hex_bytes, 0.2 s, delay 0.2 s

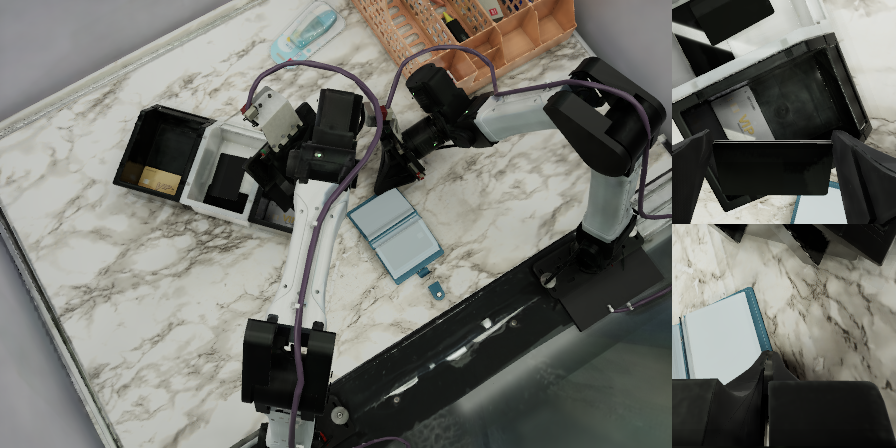R 81 1042 347, -81 39 -44, -22 50 84, 0. L -70 917 333, -50 76 41, 65 1 76, 85. Camera 1062, 0 97 25, 100 0 0

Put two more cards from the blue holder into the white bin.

7FE8068037EF80180CFFF91B7AD8A988D79272F1A0
